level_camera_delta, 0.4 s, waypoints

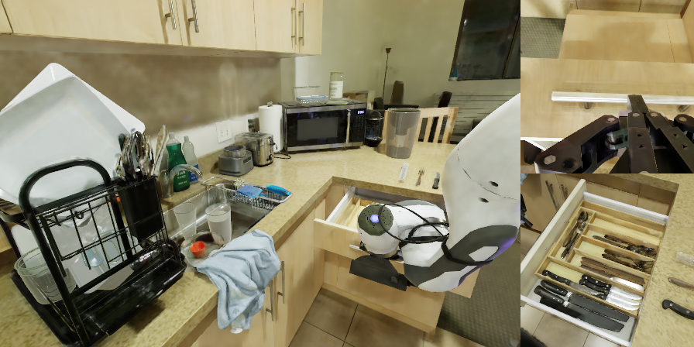R 360 557 646, 39 75 53, -83 4 55, 0. Camera 498, -2 37 93, 100 6 0

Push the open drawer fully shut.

R498526511501501505499
